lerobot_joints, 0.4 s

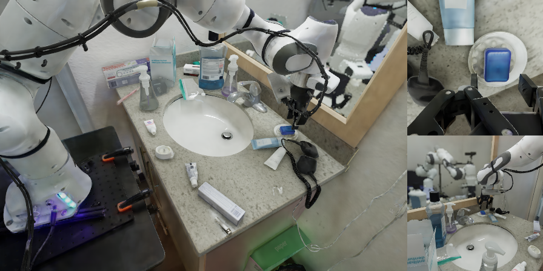R joints -3 48 -12 -75 11 127 11, 754 -153 66, 9 -2 -100, 48 88 3, 54. Camera 164 -511 570, 38 61 -69, 87 -50 3
{"j1.pos": -2.7, "j2.pos": 48.2, "j3.pos": -12.4, "j4.pos": -75.0, "j5.pos": 10.7, "j6.pos": 127.5, "j7.pos": 10.5, "grip.pos": 61}

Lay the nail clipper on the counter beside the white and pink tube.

{"j1.pos": -1.6, "j2.pos": 30.5, "j3.pos": -17.2, "j4.pos": -101.3, "j5.pos": 11.1, "j6.pos": 133.9, "j7.pos": 16.2, "grip.pos": 60}
